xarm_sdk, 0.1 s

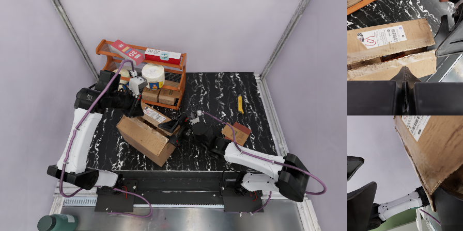R 195 60 249, 55 80 -26, -15 -21 -97, 89. L 243 153 332, 36 -62 -70, -71 -67 23, 0. Camera -159 2 975, 51 3 -86, 1 -100 -2
right.set_servo_cartesian([194.8, 60.3, 249.3, -105.0, 0.0, -34.5])
right.set_gripper_position(845)
left.set_servo_cartesian([242.7, 152.8, 332.4, 162.3, -42.4, -34.6])
left.set_gripper_position(0)

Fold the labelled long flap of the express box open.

right.set_servo_cartesian([212.7, 46.7, 271.8, -105.1, 0.1, -37.2])
right.set_gripper_position(846)
left.set_servo_cartesian([242.9, 152.7, 332.6, 162.4, -42.4, -34.7])
